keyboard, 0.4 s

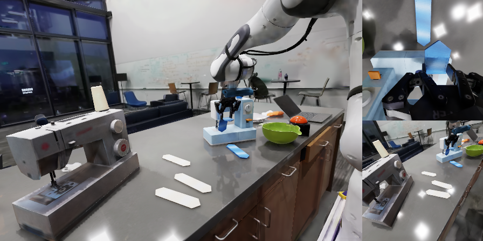R 228 240 928, -4 98 19, -98 0 -18, 49. Camera 414, -2 25 97, 100 7 0

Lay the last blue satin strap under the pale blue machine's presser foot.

> d3 f45 s16 x40
